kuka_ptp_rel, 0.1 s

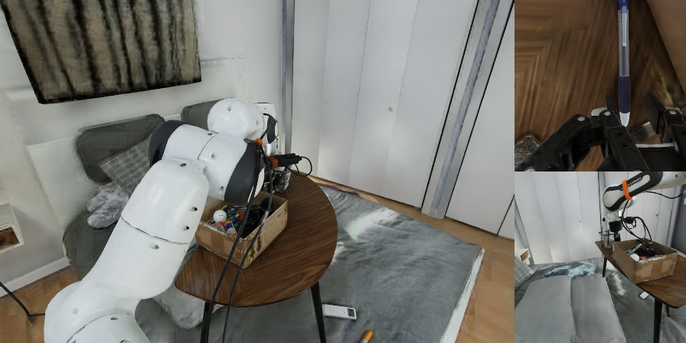R joints -9 38 33 -76 -23 101 -38, 662 149 35, -16 -11 -98, -89 45 9, 35. Camera -52 -343 590, 72 53 -45, 57 -82 -5

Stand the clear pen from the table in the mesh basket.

PTP_REL {A1 0.07, A2 0.14, A3 -0.01, A4 0.24, A5 -0.01, A6 -0.17, A7 -0.03}
GRIP(35.2)
